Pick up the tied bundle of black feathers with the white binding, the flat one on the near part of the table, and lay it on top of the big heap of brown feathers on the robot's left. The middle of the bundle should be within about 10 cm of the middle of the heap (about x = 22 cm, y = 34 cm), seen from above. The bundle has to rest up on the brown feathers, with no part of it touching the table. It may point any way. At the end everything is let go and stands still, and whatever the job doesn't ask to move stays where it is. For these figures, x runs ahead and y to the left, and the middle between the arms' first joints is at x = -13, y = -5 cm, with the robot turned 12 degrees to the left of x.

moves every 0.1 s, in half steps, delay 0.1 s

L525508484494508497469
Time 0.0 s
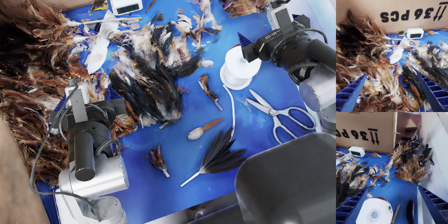C579 R555740353460557572587498550104e602738259 L452745309481559579598501522103e482739206

L551518469491518496469
L576526451485526495482e462490450
L592534440479532492500e449484446
L597536437479536494500
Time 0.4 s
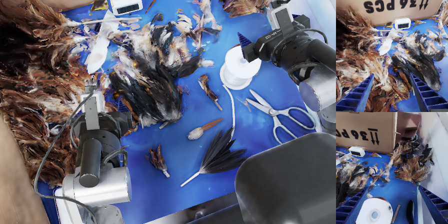C579 R555740353460557572587498550104e602738259 L467750300498567574600498504073e478738200

L597536437479536492500
L599538437479536492500e467484470
L597538437479536492500e462482475
L597540435479538492500
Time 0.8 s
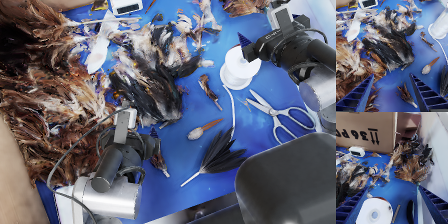C579 R555740353460557572587498550104e602738259 L485757289518576562598491482073e473736194

L599540435477538492500
L599542435477538492500
L597542438477538492500e471492513
L581538446479532492500e462488517
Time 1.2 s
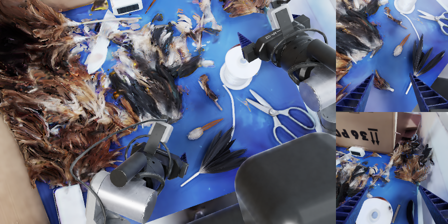C579 R555740353460557572587498550104e602738259 L508766274540583538587478456073e470735193

L565534457485528495500
L546524470489520496500
L532516479492514497500e479494516
L514508492496506499500e477492512
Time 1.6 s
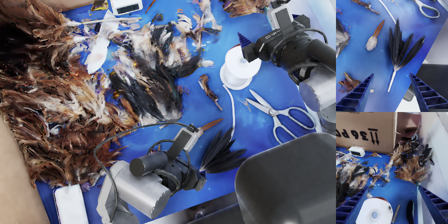C579 R555740353460557572587498550104e602738259 L518771268548584525579471446073e467734196

L501504496
hold
hold
hold
L502528488502498509460
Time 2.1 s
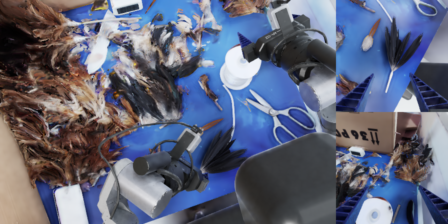C579 R555740353460557572587498550104e602738259 L519772267548584524578471445073e465733196

L506556477503494517460
L518568469501494514470
L520568477502496513489
L515554484499498508500e513500482
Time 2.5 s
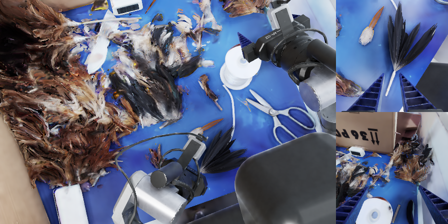C579 R555740353460557572587498550104e602738259 L520784264536589529584483449029e468733190

L512538492
L504522501
L502514498
L502506500500500500471
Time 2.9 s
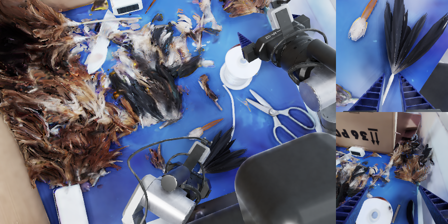C579 R555740353460557572587498550104e602738259 L522789263535589528584483449029e470734189

L502504500500500500471
L502502500500500500485
hold
hold
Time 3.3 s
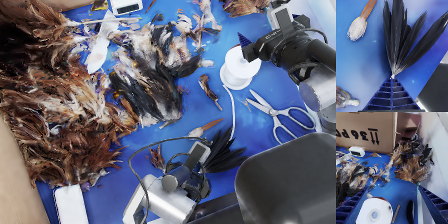C579 R555740353460557572587498550104e602738259 L522790263535589528584483449000e470734189

hold
L498482502501500496500
L495464503501498492500
L481440517504496489500
L473424524505494485500
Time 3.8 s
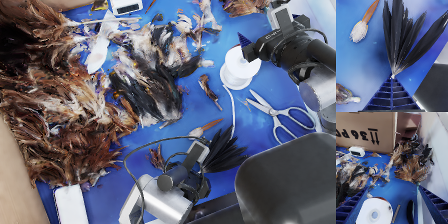C579 R555740353460557572587498550104e602738259 L522785263539588528584479449000e469733189

L459422537509494485500
L454428540506494487500
L469460527505496495500
L486486512
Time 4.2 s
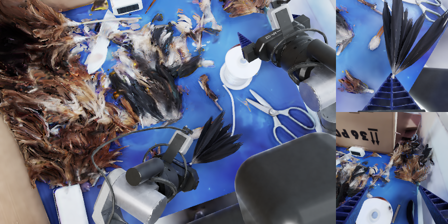C579 R555740353460557572587498550104e602738259 L515771269547582532583472452000e463731191

hold
hold
hold
L472494507504488501500
L446488515506474501500
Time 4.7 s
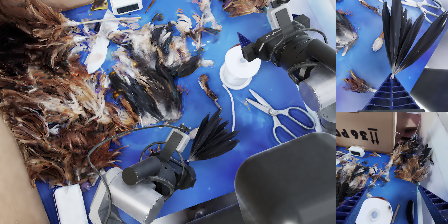C579 R555740353460557572587498550104e602738259 L514770270546582534584473453000e462730190

L413486519508460503500
L394484523509454504500
L384486521508452503500
L384488521506452503500
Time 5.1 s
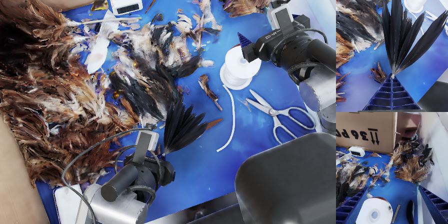C579 R555740353460557572587498550104e602738259 L496767274533580550594476477000e462727181

L382492521504454503500
L384494523504456503500
L382500521502456502500
L384504521502456502500
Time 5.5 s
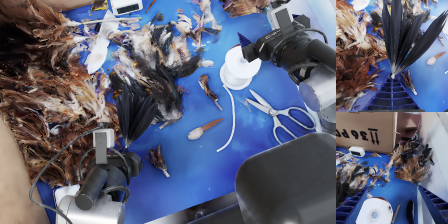C579 R555740353460557572587498550104e602738259 L472766278513579560597478508000e464726177

L382510521500456502500e510516524
L386514522498458500500
L410520516496468499500
L433524512496478501500
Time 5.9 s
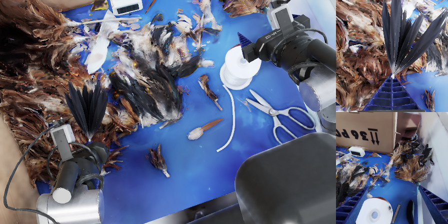C579 R555740353460557572587498550104e602738259 L447768283492580560590480539000e464729182

L458526507496486499500
L475522505496492499500
L487516502496496499500
L498512502
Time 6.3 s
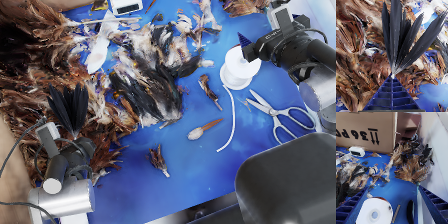C579 R555740353460557572587498550104e602738259 L441773283488581557587481545000e464730185

L500508500
L500504502
hold
hold
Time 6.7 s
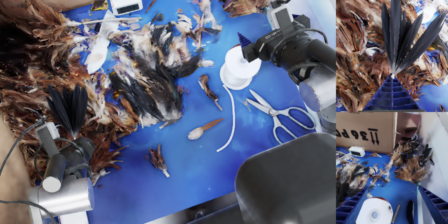C579 R555740353460557572587498550104e602738259 L440774283488582556587481546000e464730186

L502500502498500500540
L502500500500500500540
L502490498502500500535
L501482494502500500515
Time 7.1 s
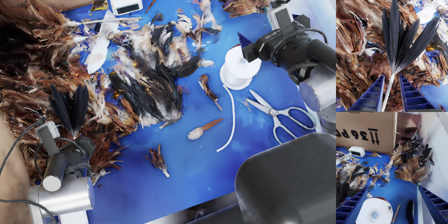C579 R555740353460557572587498550104e602738259 L440774283488582556587481545036e463730186

L508450499508500501500
L516424503514498503500
L525416519518500503526
L529422532518500503526
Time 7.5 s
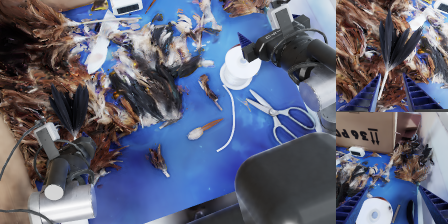C579 R555740353460557572587498550104e602738259 L443763284487578562587479545051e464729184

L520452524512500502515
L509482508
L502500500
hold
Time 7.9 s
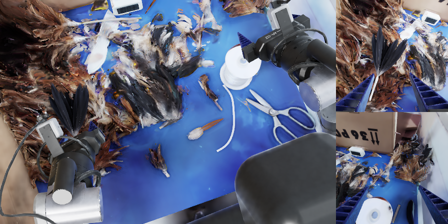C579 R555740353460557572587498550104e602738259 L446755287486573567587477543072e464730186

hold
hold
hold
hold
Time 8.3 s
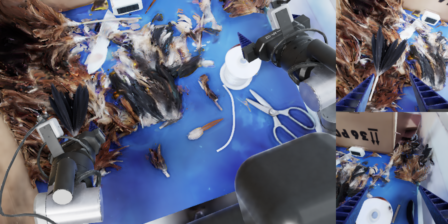C579 R555740353460557572587498550104e602738259 L446755287486573567587477543072e464730186

hold
hold
hold
hold
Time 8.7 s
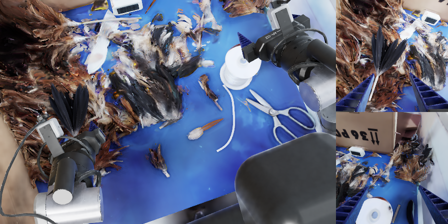C579 R555740353460557572587498550104e602738259 L446755287486573567587477543072e464730186

hold
hold
hold
hold
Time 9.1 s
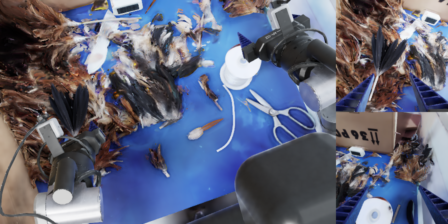C579 R555740353460557572587498550104e602738259 L446755287486573567587477543072e464730186

done
